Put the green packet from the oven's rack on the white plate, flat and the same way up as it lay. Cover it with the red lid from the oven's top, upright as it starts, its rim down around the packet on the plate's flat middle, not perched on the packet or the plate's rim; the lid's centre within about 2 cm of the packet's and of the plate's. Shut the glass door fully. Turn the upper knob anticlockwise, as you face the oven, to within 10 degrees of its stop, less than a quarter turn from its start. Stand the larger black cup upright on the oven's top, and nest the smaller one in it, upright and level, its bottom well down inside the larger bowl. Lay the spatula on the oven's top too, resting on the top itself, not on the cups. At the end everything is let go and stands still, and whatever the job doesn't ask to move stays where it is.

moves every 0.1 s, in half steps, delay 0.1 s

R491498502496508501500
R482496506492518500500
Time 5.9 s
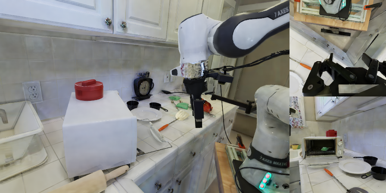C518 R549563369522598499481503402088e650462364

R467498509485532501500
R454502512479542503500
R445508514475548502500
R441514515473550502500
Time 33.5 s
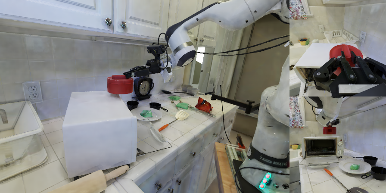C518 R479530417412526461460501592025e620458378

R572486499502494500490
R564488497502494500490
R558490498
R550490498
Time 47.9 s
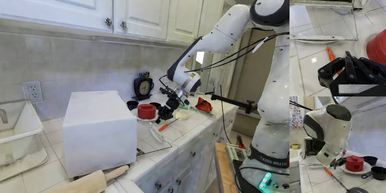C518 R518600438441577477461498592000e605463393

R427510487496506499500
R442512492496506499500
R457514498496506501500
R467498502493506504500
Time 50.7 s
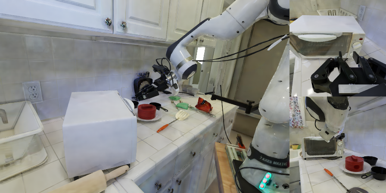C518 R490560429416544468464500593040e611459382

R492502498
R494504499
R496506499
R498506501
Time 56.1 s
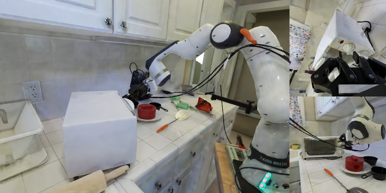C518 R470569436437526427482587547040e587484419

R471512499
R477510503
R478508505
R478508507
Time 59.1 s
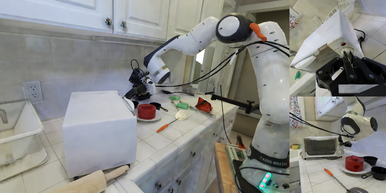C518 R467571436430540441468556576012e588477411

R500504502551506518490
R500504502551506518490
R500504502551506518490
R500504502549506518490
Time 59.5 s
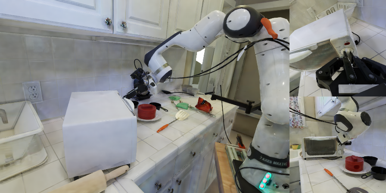C518 R467571437426547452463532587012e591473405

R500504502549506518490
R499504504549506518490
R499502504550504516490
R499502504550504516490
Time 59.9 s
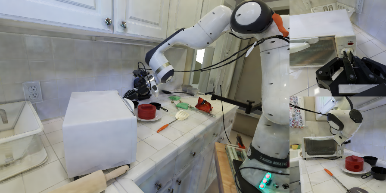C518 R467571437420549465462505592012e593470400

R499502504535504510490
R499502504519504505490
R499502504510504502490
R500502502
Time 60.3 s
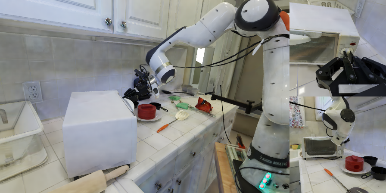C518 R466571437418549472463491592012e594468398

R500502502
R500502502
R500502502
R500502502
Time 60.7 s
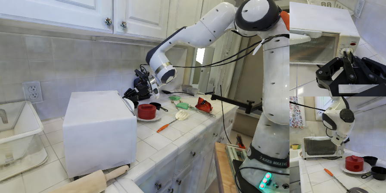C518 R466571437417549472463490592012e594468397

R500502502
R500502502
R500502502
R500502502
R500502502
R500502502502502499524
R500502502502502499524
R500502502502502499523
R499500498500500500514
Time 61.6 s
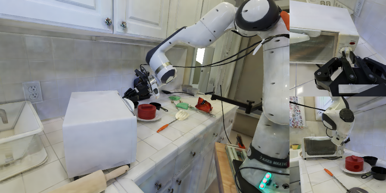C518 R467571438418550474464489593029e594468397

R497498495500500502505
hold
hold
hold
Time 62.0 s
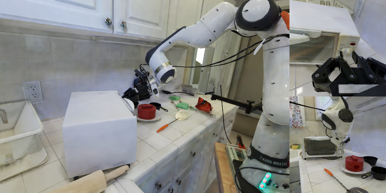C518 R466571437417550474464489593035e593468397

hold
hold
hold
hold
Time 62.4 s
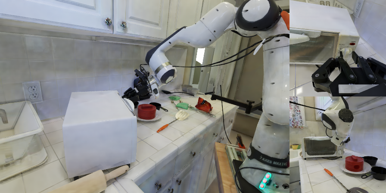C518 R466571437417550474465489593035e594468397

R514488501
R527476507
R549454512
R569434514
R583420514499496498505
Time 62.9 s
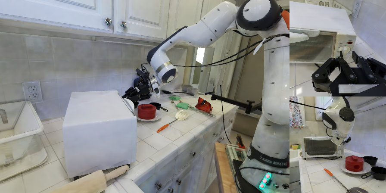C518 R469568440416549475465488593035e597466396

R592414512497498497505
R571434503497498495505
R551458492
R530480485497498495500
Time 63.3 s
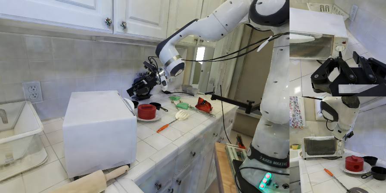C518 R478558444416549475465487593040e603463392

R519494482497498495500
R513498487495496495500
R511496488497498497500
R510492492
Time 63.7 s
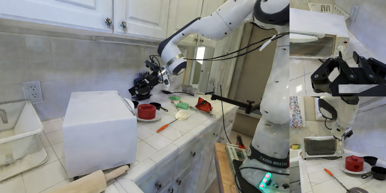C518 R480559442417550474464489593040e605462390

R507490496
R505492495
R501496496
hold
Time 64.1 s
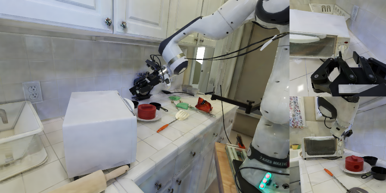C518 R481557442417550474464489593040e606461389

hold
R498504501
R499502504
R497502503
R497502503
R497502503
R497502503
R497502503
R499504506502498499500e497502505
R499510512511494498500e494504509
R502518525521488497500e490506514
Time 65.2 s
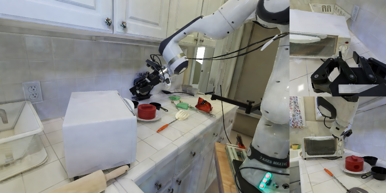C518 R481558441418550474463489592040e606461389

R504526542536482496500e486508523
R503534563550474496500e480514532
R504542579561466496500e473518543
R503548591571458496500e469522552
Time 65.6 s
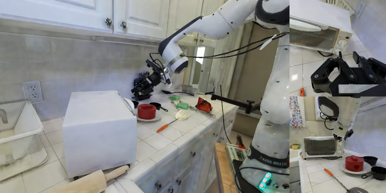C518 R485561447423558476452471583040e605462390

R502552603577452496500e468526558
R503554614583446495500e466530564
R504552622586440494500e467532568
R502548628588434492500e469536571
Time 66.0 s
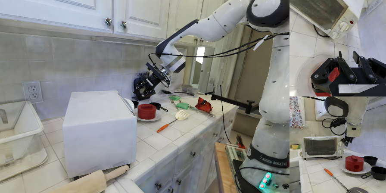C518 R488568461431571483432446550040e602465396

R501544634590430493500e472538573
R500538636588428492500e474540572
R498534635586428492500e478542573
R499530633582428491500e481542571
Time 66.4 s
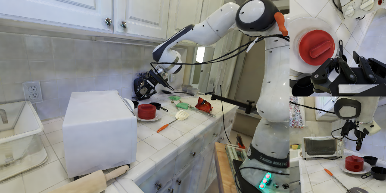C518 R492574479441580495420440496040e599468404

R496524627578430490500e486542569
R496520620572434491500e488542565
R494514610564438491500e490540559
R493510599556446491500e493536554
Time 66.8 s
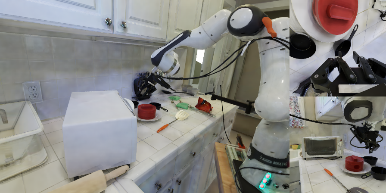C518 R494577495447584507425457449040e598473411

R492508584547454493500e495534548
R489506569538462495500e496528540
R490506551527472498500e498524533
R488504534516482500500e500518527
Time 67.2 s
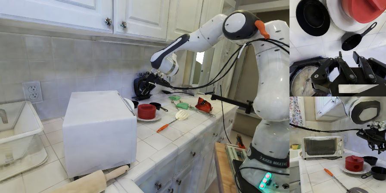C518 R495577505449585514436473428040e597475415

R488502524510490502500
R489502518505494503500
R490502516505496503500
R492502517503496503500
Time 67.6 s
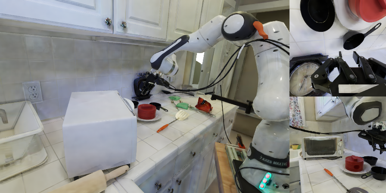C518 R494577506449585514437475426040e597476416

R492502517503496503500
R492504515
R495504511
R497502505
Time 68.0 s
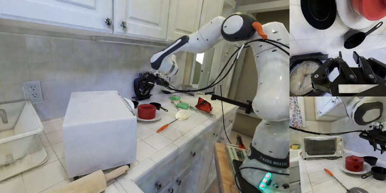C518 R494578507448584515439476425040e597477417

hold
hold
R500498498
hold
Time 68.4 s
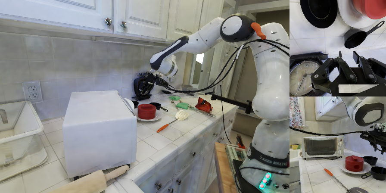C518 R493578508448584515439475424040e597478419

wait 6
R497520495
R491542494
R481570491500498500500
R471590491
R471578491502496500500
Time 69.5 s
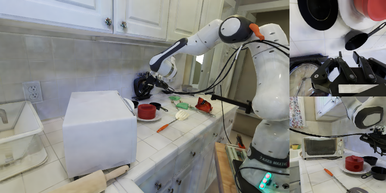C518 R492584507448584514439475424040e596480421

R467568498
R464554504
R458546511
R455548514
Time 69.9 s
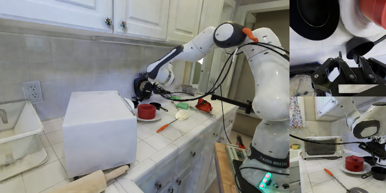C518 R489594506448584514440476424040e593485424

R464536514
R474524512
R485512513
R489504510
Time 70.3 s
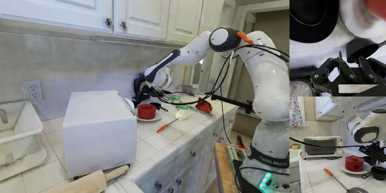C518 R486598507447584513441475423040e590489427

R492502508
R493504504
R493506502
R496506501
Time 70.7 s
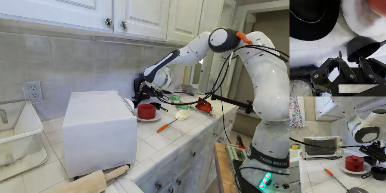C518 R485598507447584514441476423040e590490427

R498504501500500500460
R500502502498502500460
R501500502498502500463
R500498500498500500473
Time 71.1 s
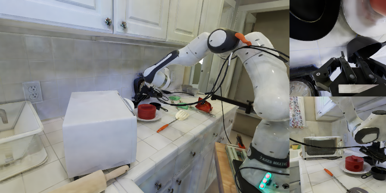C518 R485599508448584514441476423018e589490427

R500498498498500500482
R501500496498500500491
R501500496498500500494
R501500496498500500494
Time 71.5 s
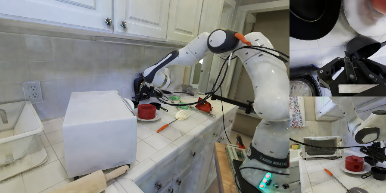C518 R484599508448584514441476423006e589490427

R501500496498500500494
hold
hold
hold
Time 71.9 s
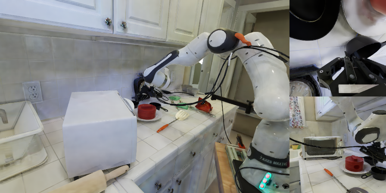C518 R484599508448584514440476423006e589490427

hold
R500482498
R502466499
R502438476
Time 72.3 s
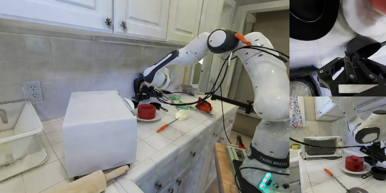C518 R484598508448584513441475424006e589489426

R503412453
R505396419
R512392390
R519394369
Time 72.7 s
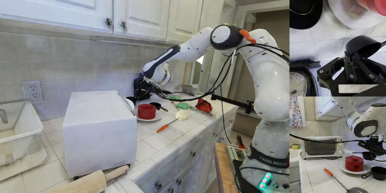C518 R481586502447583513441475423006e591483420

R525398360
R530400359
R534402360
R535404362
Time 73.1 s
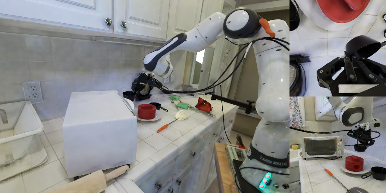C518 R479572484447584513441475423006e595472407

R535404364
R532404366
R532404366
R530406367
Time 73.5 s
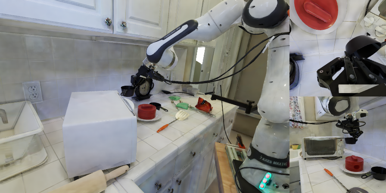C518 R479557465447584512441474423006e601464393

R531408372
R530410374
R530410376
R529438412
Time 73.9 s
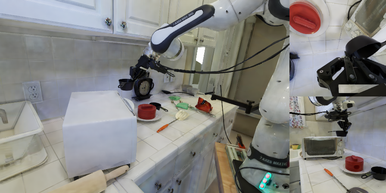C518 R479543447447584512441473424006e609460380

R527466449506502499494
R525492481
R521506497
R515508499
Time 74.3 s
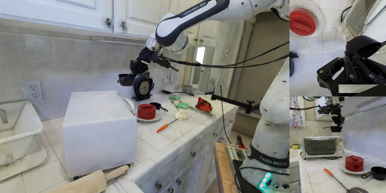C518 R481538440447584512441474424006e614458373

R512504501
R510498502
R508496502
R506494501
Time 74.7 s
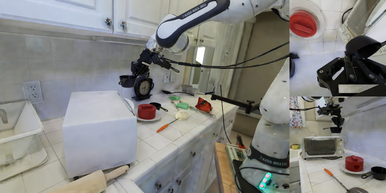C518 R482539440448584513440475424006e614458373

R502496500
hold
hold
hold
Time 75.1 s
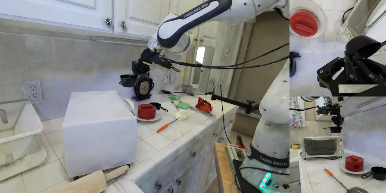C518 R483539440447584515440476423006e615458371

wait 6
R495500495e498500501
R490496481498500500494e499500498
R481492460498502500494e498500491
R472486436496506499494e500500482
R465478413496510499494e503500472
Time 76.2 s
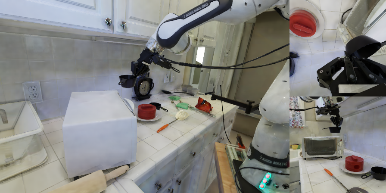C518 R481539436448584514441476423006e614458370

R462472394496512499494e505502462
R463468380496516499494e507502454
R465470370496518499494e508504449
R471476365497520497494e509504445
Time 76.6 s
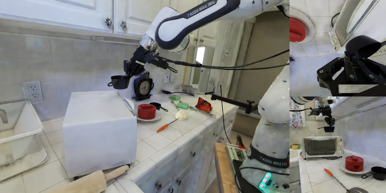C518 R474537417448584515437475426006e615459365

R477482363497522497494e508506442
R483488366499522498494e508508442
R490492372500524498494e508510442
R494496381502524499494e507510444
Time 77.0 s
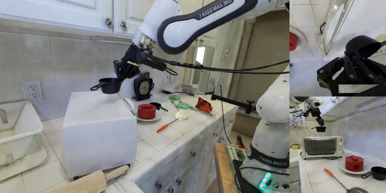C518 R470537394450585519432475432006e615459358

R497498392502522499494e507512446
R500498407502522500494e505512452
R501496426504520501494e506510458
R500492447504518501494e504510466
